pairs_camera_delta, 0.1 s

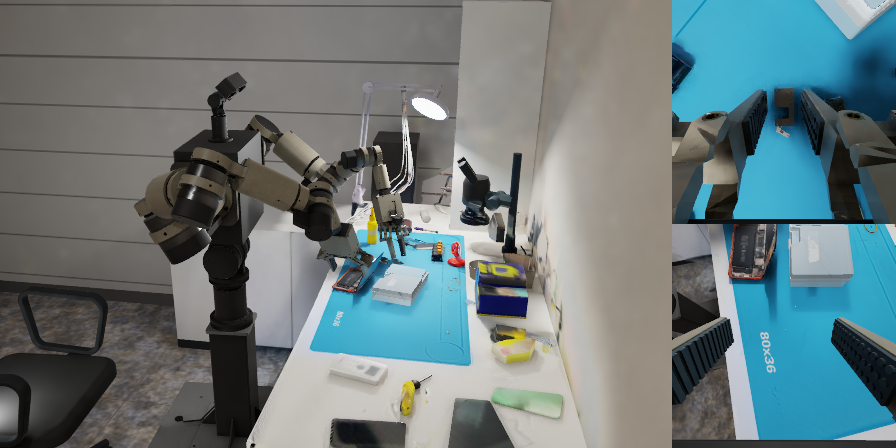R 36 118 1615, 23 59 77, 92 13 -37, 75. L 192 89 1993, 21 98 -5, -88 17 -44, 28. Camera 800, 0 -94 -34

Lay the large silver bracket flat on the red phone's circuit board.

R: position x=+0 y=+0 z=+0 grip=+1 | L: position x=+2 y=+12 z=-1 rotation rx=-0.1 ry=-0.6 rz=-0.1 grip=-2
